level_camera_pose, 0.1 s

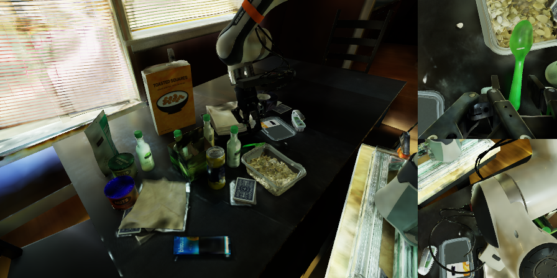R 147 434 631, 23 85 -47, -91 2 -41, 38. Camera 544, -3 60 80, 100 5 0
R537609408523585453409502459038

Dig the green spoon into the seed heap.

R533610408524579443408499460038
